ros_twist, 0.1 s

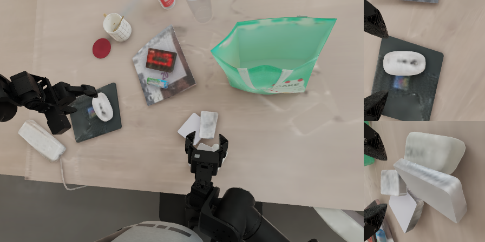R 323 -74 53, 65 7 -76, 9 98 17, 79. L 425 362 114, 0 0 -100, -50 87 0, 92. Camera 297 -200 851, 8 26 -96, 2 -96 -26

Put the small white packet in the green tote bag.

right_twist: {linear: {x: 0.002, y: 0.004, z: 0.007}, angular: {x: 0.00, y: 0.00, z: 0.00}}
right_gripper: {position: 0.079}
left_twist: {linear: {x: 0.000, y: 0.000, z: 0.000}, angular: {x: 0.00, y: 0.00, z: 0.00}}
left_gripper: {position: 0.092}
